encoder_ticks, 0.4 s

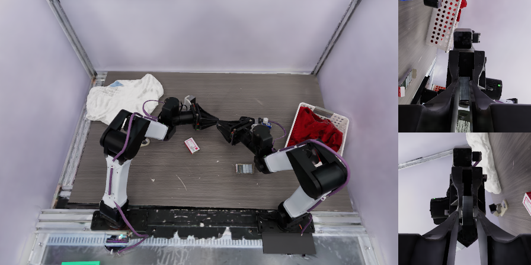R joints 24 94 25 57 -12 98, 345 -74 137, 79 59 -20, -27 4 -96, 24. L joints -27 123 62 50 50 -95, 370 -50 130, 22 -97 -12, 28 -6 96, 11. Camera -166 -1 948, 50 2 -86, 1 -100 -1
2316,3113,2327,2700,1909,3164,24,1741,3451,2754,2615,2616,962,11

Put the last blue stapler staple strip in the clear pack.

2317,3119,2329,2702,1925,3163,24,1741,3451,2754,2615,2616,962,7
